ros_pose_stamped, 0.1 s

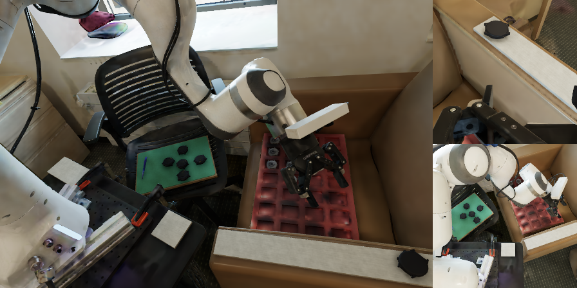R 363 -519 24, -41 -69 -60, -89 45 9, 88. Camera 21 -546 545, 52 48 -71, 52 -83 -19
pose: {position: {x: 0.3631, y: -0.5193, z: 0.0239}, orientation: {x: 0.484, y: -0.752, z: 0.200, w: 0.400}}
gripper: {position: 0.0877}

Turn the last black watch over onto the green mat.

pose: {position: {x: 0.3628, y: -0.5653, z: 0.0253}, orientation: {x: 0.467, y: -0.725, z: 0.258, w: 0.436}}
gripper: {position: 0.0876}
